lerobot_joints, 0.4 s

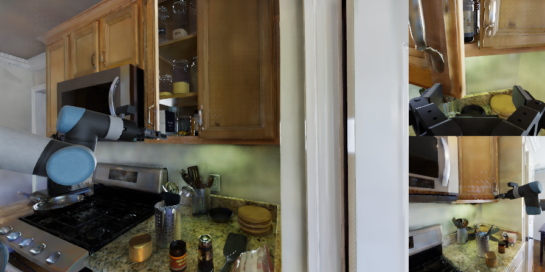R joints -210 -112 134 -191 -76 -2, 491 -60 515, 95 -27 -18, -27 -96 -1, 85. Camera -29 -500 518, 91 42 0, 42 -91 -1
{"j1.pos": -209.9, "j2.pos": -112.4, "j3.pos": 134.3, "j4.pos": -191.2, "j5.pos": -76.1, "j6.pos": -2.3, "grip.pos": 100}

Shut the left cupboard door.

{"j1.pos": -212.2, "j2.pos": -106.8, "j3.pos": 130.8, "j4.pos": -193.5, "j5.pos": -72.7, "j6.pos": -3.4, "grip.pos": 100}
